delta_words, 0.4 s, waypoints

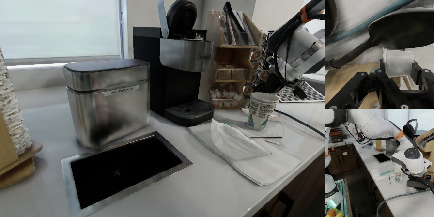R 409 285 722, -40 85 34, -27 24 -93, 42. Camera 319, 2 41 91, 100 -4 0

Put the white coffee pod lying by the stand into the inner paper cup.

R right 21 up 43 near 19 tipaway 0 close 12
